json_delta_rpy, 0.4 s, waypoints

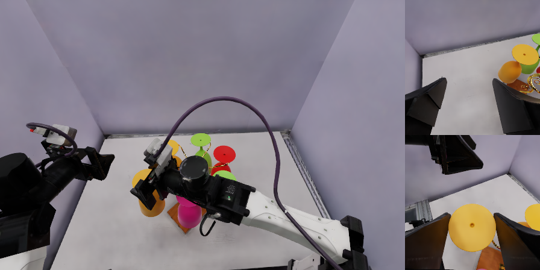R 220 155 386, 41 90 -11, 91 -42 -3, 74. L 291 292 413, 95 -26 -16, -27 -96 0, 78. Camera -51 6 831, 69 -3 -72, -5 -100 0

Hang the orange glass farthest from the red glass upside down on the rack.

{"right": {"position": {"x": 1.0, "y": 5.7, "z": -9.3}, "rotation": {"roll": -0.7, "pitch": -0.2, "yaw": -0.6}, "grip": 0.79}, "left": {"position": {"x": 0.0, "y": 0.9, "z": 2.0}, "rotation": {"roll": 0.5, "pitch": 0.1, "yaw": 0.1}, "grip": 1.00}}
